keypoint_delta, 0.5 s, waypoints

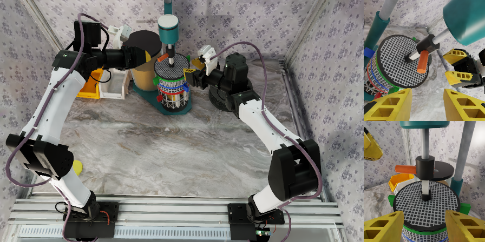R 21 567 525, -77 15 62, 62 1 78, 43. L -131 523 521, 81 43 40, 58 -67 -45, 32. Camera 877, -1 88 48, 100 2 0

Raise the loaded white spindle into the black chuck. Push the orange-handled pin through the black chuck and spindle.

done
